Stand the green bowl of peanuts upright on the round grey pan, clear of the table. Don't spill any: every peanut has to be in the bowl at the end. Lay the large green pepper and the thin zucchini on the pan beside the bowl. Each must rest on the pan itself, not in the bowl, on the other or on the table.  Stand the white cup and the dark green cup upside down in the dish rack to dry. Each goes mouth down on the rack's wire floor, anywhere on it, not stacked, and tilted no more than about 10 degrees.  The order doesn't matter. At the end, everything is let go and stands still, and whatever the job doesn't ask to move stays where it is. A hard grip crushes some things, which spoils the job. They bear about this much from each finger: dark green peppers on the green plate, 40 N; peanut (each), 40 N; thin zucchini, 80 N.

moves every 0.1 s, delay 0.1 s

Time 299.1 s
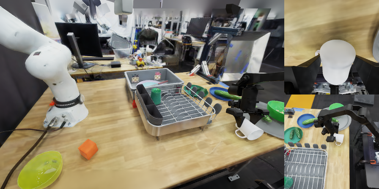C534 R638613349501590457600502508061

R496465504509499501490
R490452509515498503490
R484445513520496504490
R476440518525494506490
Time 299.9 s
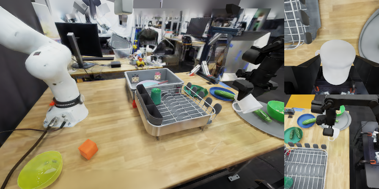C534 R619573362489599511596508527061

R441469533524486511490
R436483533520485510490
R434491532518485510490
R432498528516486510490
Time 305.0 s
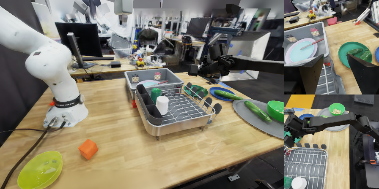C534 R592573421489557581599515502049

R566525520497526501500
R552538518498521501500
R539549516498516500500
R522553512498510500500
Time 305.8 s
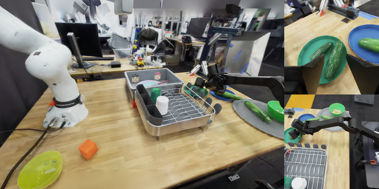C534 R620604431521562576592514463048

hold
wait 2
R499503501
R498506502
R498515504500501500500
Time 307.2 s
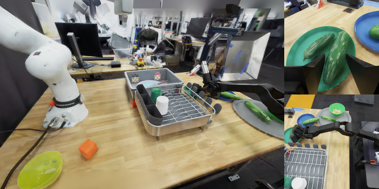C534 R618616434522562575591516461045

R501501500500500500490
R501501500499500500495
R500501499499500500490
R500500500500500500495
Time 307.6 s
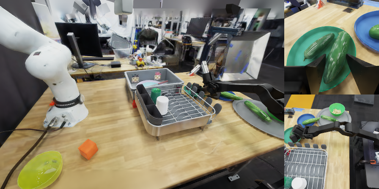C534 R618616433522562575591515461042

R500501500500500500495
R500501500500500500495
R501495499500500500505
R501490498
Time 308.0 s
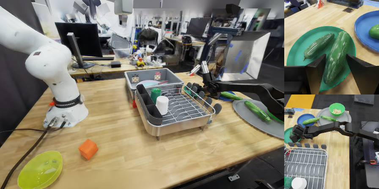C534 R618616433522562575591516461041

R508479496500499499500
R513470494500498499500
R529471489497495498500
R542475485495492497500
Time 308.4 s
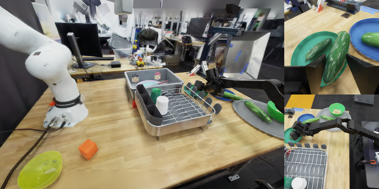C534 R622608431521563575592514462041

R553479475494489496500
R556480467494487496500
R554482458495487496500
R551485453496487496500
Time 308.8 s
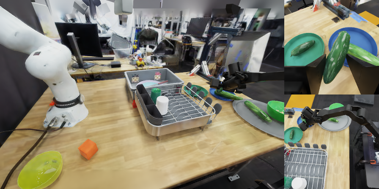C534 R643599421512569572597508476041

R545491446497486497500
R540496442498486497500
R533504437500486497500
R527509435501487497500
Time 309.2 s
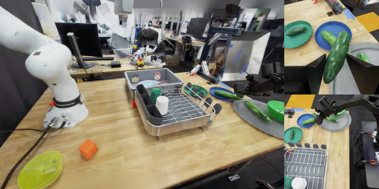C534 R663596396500571570600504496041

R518519438502488497500
R511525443503489497500
R504530459502492498500
R501530474502495499500
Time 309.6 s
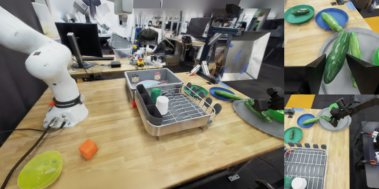C534 R668604373491569572599501511041

R500522489
R500517496
R500507501
R500502501
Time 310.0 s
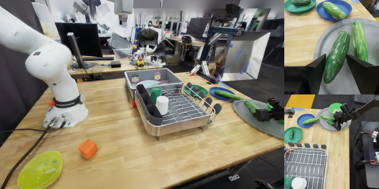C534 R668611370490568572599501513041

hold
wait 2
R500502501
R501505501
R500509500
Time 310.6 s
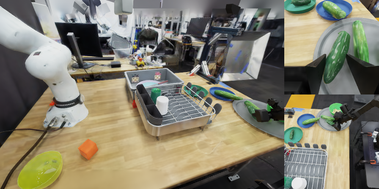C534 R668612370490568573599501513041

R500512499
R500510499
R500508500
R499504500500500499515
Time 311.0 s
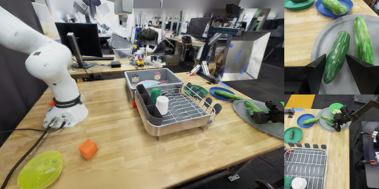C534 R668615370490568573599501513041

R499501500501500499515
R500501499500500500509
hold
hold
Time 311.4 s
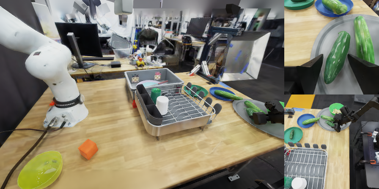C534 R668616370490567573599500513054

hold
R499496499
R500491497
R501478494
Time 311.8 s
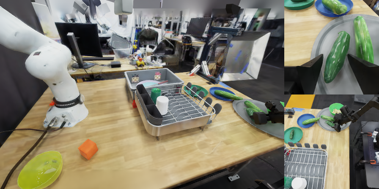C534 R668614370490568573599500513054

R501468491
R499456486500500500518
R495449484500500500518
R494454484500500500517
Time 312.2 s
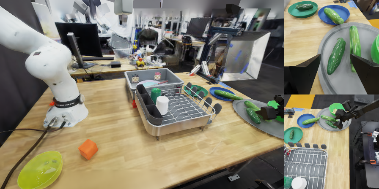C534 R668601366490568573599500513070

R494463483500500501508
R496476488500500500509
R498485492
R499494496
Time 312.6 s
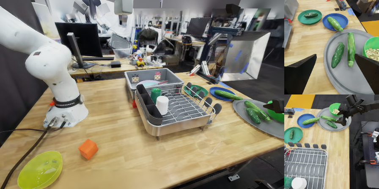C534 R666587361490567573599500513084

R500498499
hold
hold
hold
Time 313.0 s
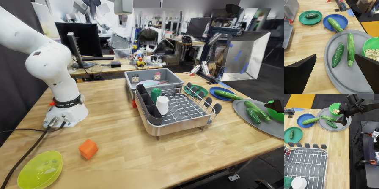C534 R666586360490567573599500513084

hold
hold
hold
hold
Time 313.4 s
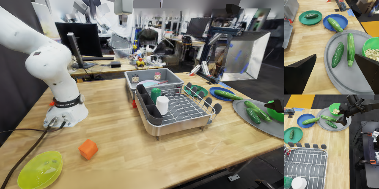C534 R666586360490567573599500513084

hold
hold
hold
hold
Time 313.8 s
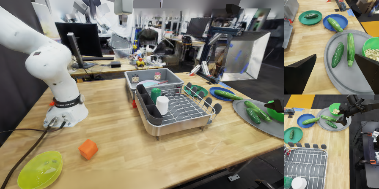C534 R666586360490567573599500513084

hold
hold
hold
hold
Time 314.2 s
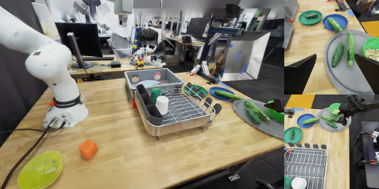C534 R666586360490567573599500513084

done
